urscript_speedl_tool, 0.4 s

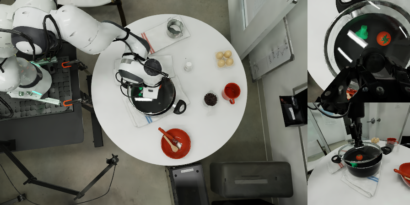R -12 1263 309, -4 100 0, 77 3 64, 47. Camera 1444, 0 98 19, 100 0 0

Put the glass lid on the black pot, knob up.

speedl(in_tool([-0.001, -0.003, 0.023, 0.00, 0.00, -0.02]), a=5)
rq_move(235)
